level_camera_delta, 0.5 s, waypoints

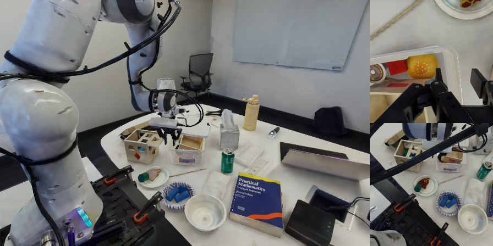R -89 520 820, 0 100 -1, -96 0 28, 42. Camera 649, -1 44 90, 100 2 0

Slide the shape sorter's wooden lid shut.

R501501501500500500499
